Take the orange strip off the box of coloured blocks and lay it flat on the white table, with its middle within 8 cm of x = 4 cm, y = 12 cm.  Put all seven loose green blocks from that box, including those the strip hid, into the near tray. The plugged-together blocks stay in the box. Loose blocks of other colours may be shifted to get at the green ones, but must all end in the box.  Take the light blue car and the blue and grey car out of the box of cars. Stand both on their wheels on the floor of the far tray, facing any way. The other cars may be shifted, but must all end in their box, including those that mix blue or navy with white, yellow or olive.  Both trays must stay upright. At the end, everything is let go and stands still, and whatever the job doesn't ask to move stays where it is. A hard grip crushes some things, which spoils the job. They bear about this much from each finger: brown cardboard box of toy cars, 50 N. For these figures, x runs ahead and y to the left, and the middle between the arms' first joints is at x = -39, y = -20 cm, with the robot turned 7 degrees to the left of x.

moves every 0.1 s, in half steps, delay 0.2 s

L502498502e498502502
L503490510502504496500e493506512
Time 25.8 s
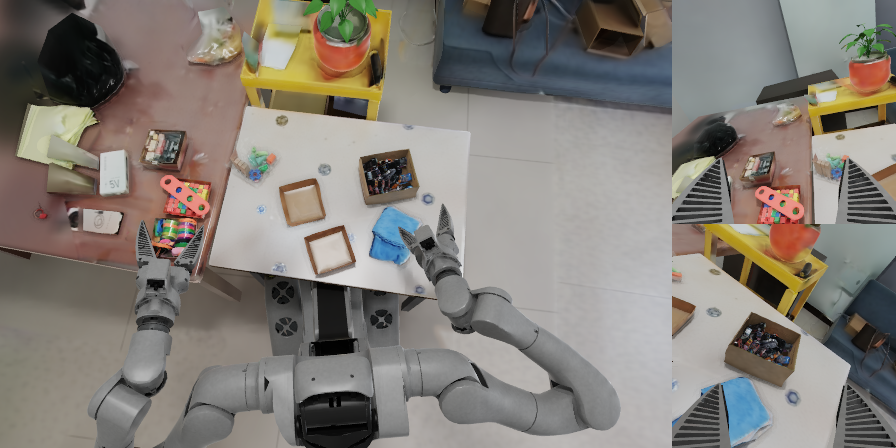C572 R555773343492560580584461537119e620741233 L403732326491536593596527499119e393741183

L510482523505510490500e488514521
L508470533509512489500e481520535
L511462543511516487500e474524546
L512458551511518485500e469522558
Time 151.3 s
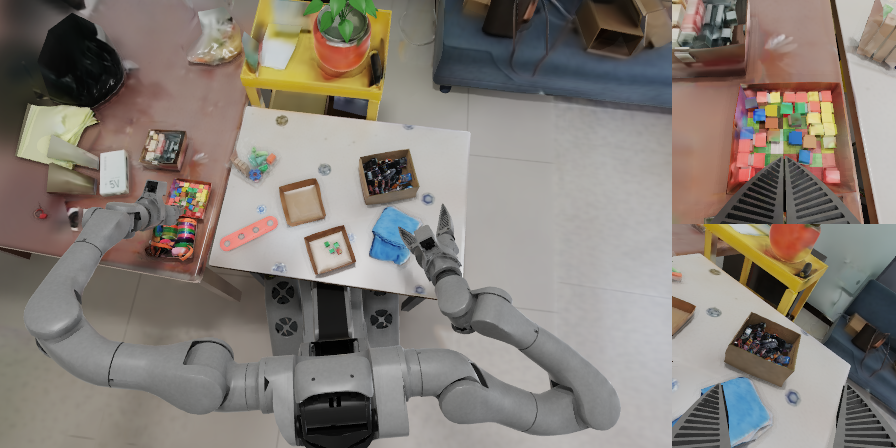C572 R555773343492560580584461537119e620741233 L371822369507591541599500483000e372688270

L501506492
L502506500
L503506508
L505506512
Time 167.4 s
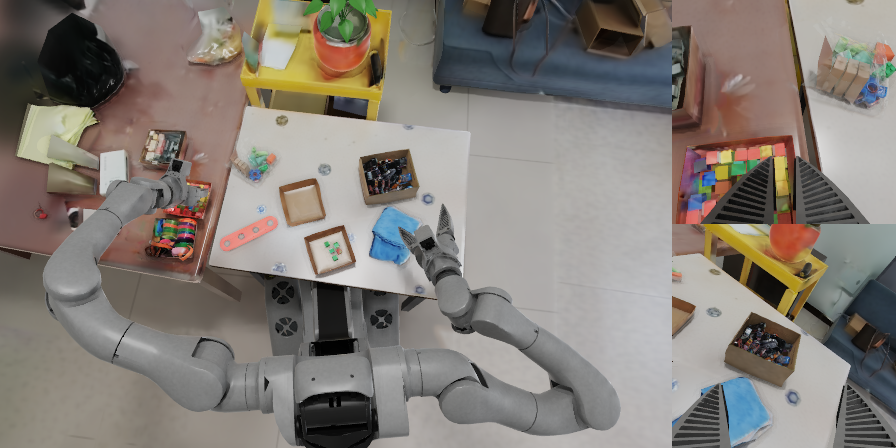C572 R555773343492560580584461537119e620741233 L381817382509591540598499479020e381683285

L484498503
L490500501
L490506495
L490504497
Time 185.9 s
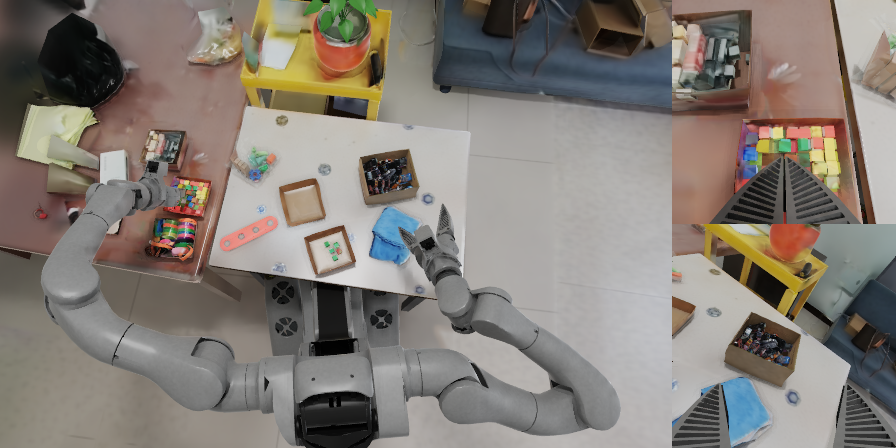C572 R555773343492560580584461537119e620741233 L372818382508591541599499483005e380685285

L507508515
L509506515
L509506515
L507506513
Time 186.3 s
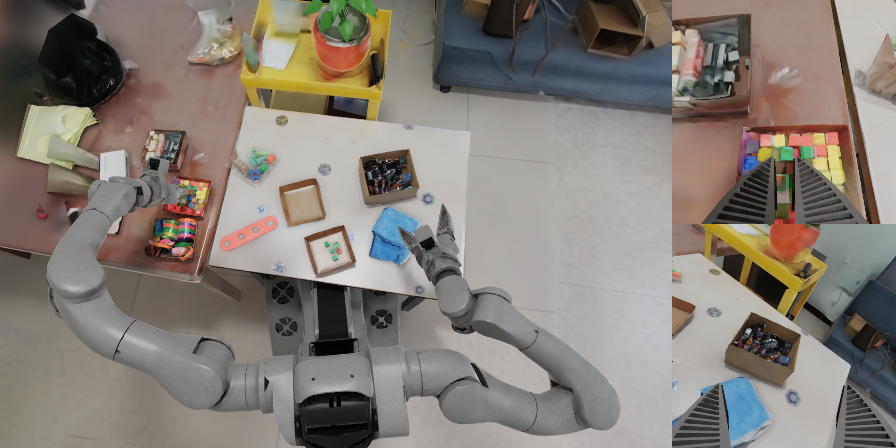C572 R555773343492560580584461537119e620741233 L372819385507591541598500482017e382686288

L507506513
L507504513
L507504511
L507504511
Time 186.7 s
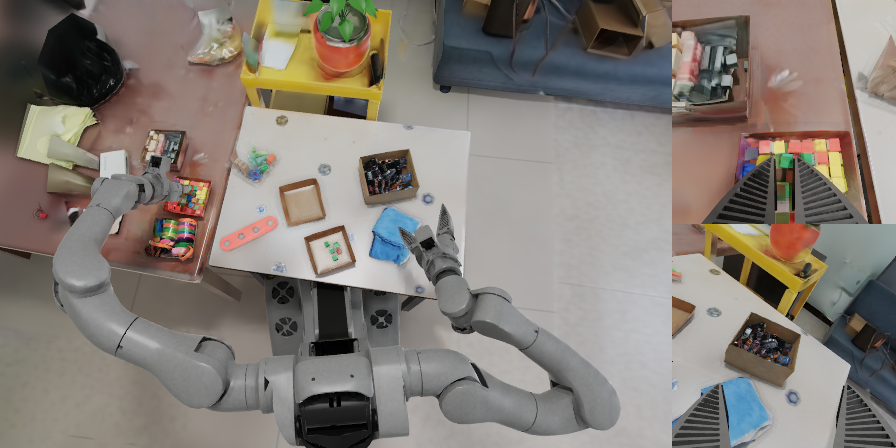C572 R555773343492560580584461537119e620741233 L372820387507591541598500482017e383687290

L509502511
L507502509
L508506507
L506508504
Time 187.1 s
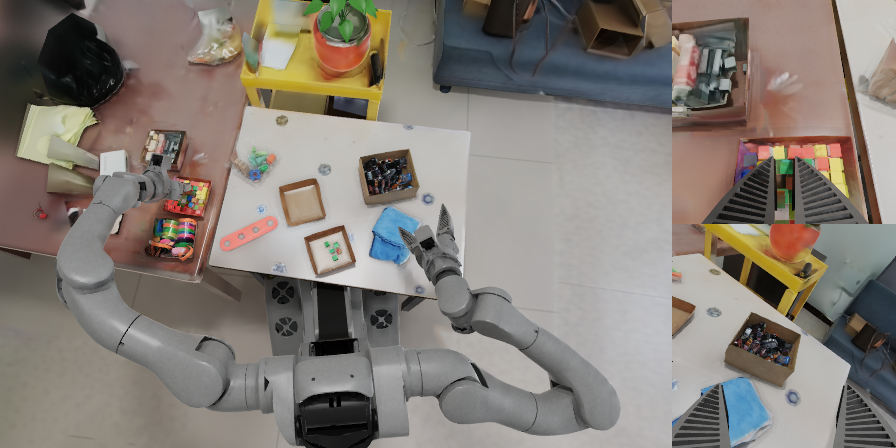C572 R555773343492560580584461537119e620741233 L373821388507591540598500482017e384687292

L506506504
L506506504
L508506505
L506506502
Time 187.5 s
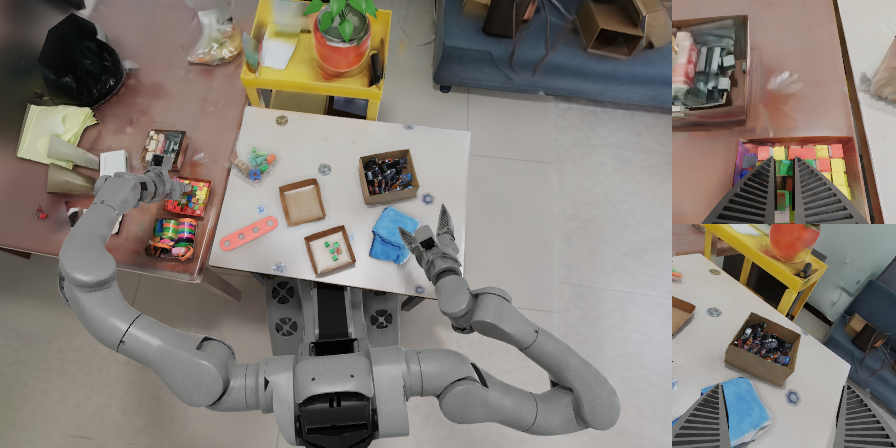C572 R555773343492560580584461537119e620741233 L373822389507591540598500482017e385688292

L506506502
L506506504
L506506504
L506504504
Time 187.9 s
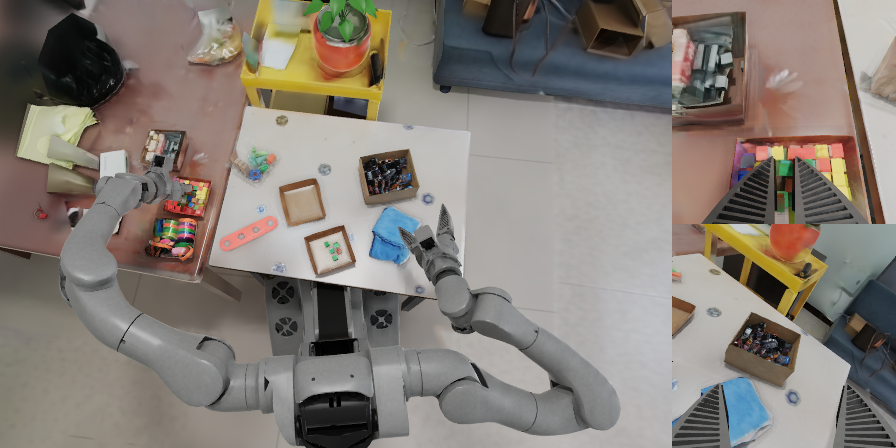C572 R555773343492560580584461537119e620741233 L373823389507591540598500482017e385689293

L504502502
L504500502
L504500502
L504500502
L504500502
L504500502
hold
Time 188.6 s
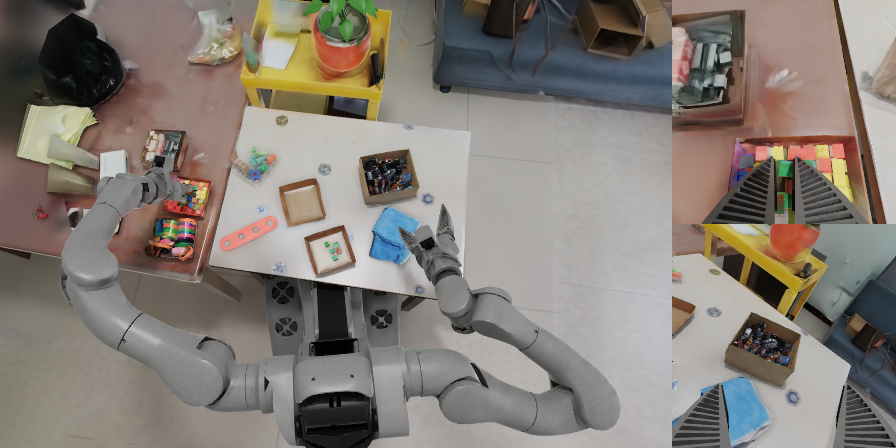C572 R555773343492560580584461537119e620741233 L373824389507591541598500482017e385689293

hold
L502500500500500498495
L502500500500500498495
L500500500500500500494
hold
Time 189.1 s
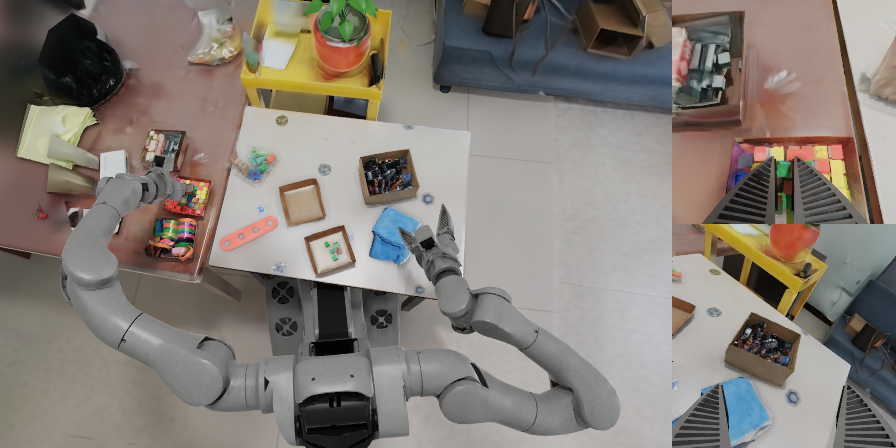C572 R555773343492560580584461537119e620741233 L374824389508591541598499482013e385689293

hold
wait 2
L500490500
L500480500
L498474500
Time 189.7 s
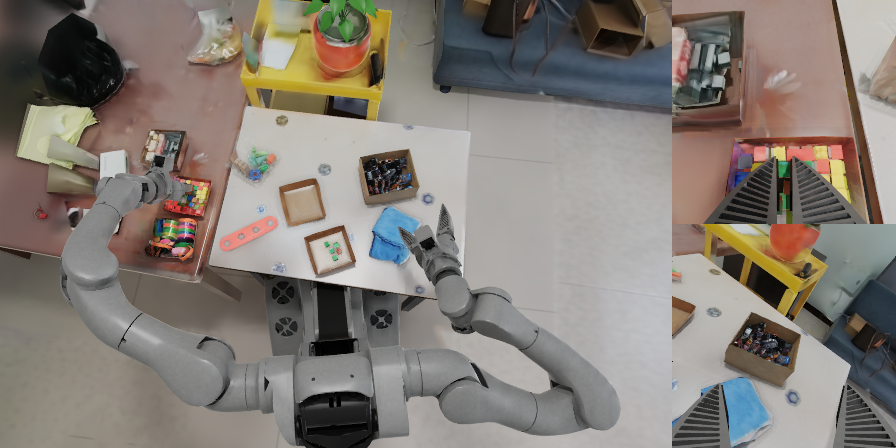C572 R555773343492560580584461537119e620741233 L374823389508591541598499482012e385689293

L496474500
L498474498
L498474498
L496474498
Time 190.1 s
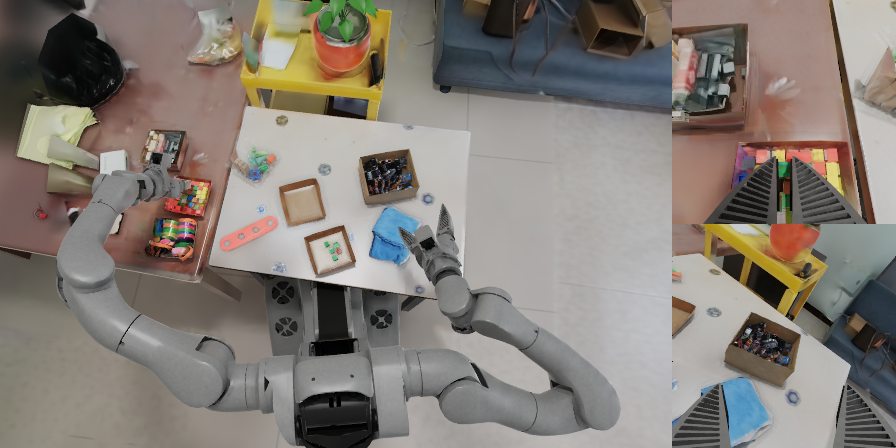C572 R555773343492560580584461537119e620741233 L374818389509591541598498483012e384686291

L496474498
L498484498
L498494498
hold
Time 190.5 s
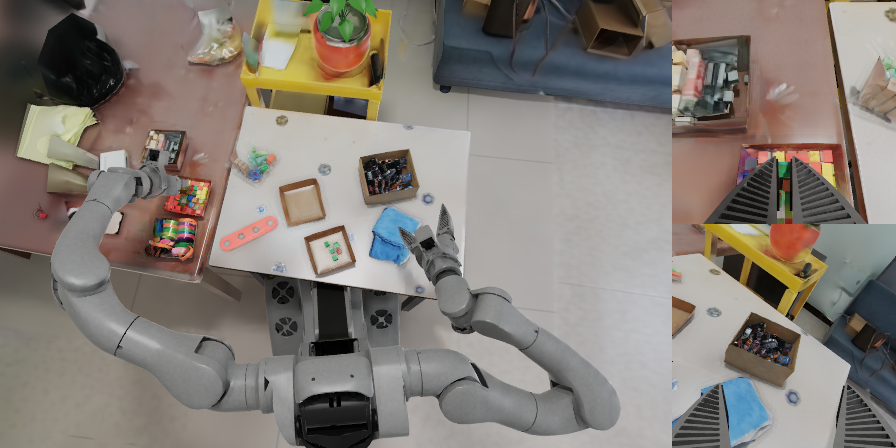C572 R555773343492560580584461537119e620741233 L374814389509591541599499483012e384684290

L498500498
hold
hold
hold
hold
